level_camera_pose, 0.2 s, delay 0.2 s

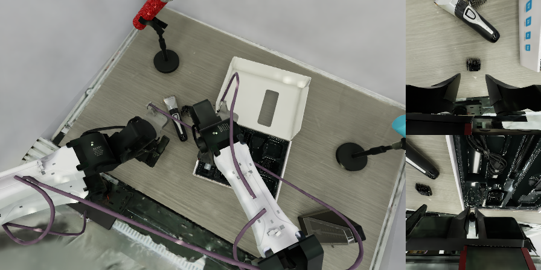R 19 665 103, 2 99 12, 95 3 -32, 13. L -172 690 149, 28 87 42, 81 2 -59, 67. Camera 770, -1 97 26, 100 1 0
R505666276502599512595503468013 L457672287528587542581502441067

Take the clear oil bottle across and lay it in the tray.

R505668276505599513594499467009 L459671288530585543582501442068
